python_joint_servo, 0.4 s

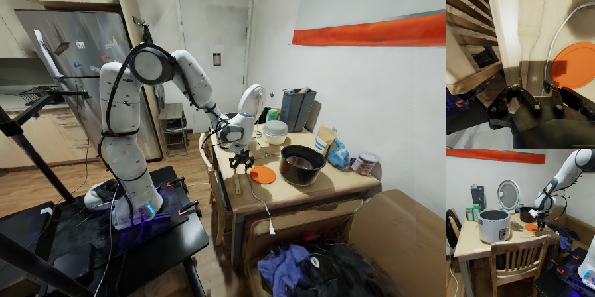R joints 6 16 -17 -133 4 147 102, 501 -105 63, -4 -2 -100, 89 -45 -3, 52. Camera 65 -611 675, 44 70 -56, 85 -53 0
arm.servo_j([0.100, 0.278, -0.290, -2.329, 0.068, 2.565, 1.777])
arm.gripper.move(0.052)

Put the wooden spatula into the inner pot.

arm.servo_j([0.106, 0.232, -0.282, -2.420, 0.096, 2.643, 1.806])
